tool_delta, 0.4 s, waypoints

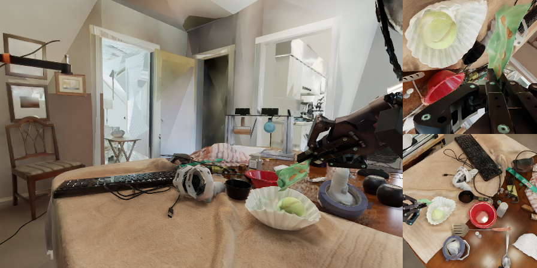R 217 82 404, -49 57 66, -77 -63 -3, 6. Camera 244, 0 9 100, 100 -2 0

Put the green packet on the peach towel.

R602503464501477546494
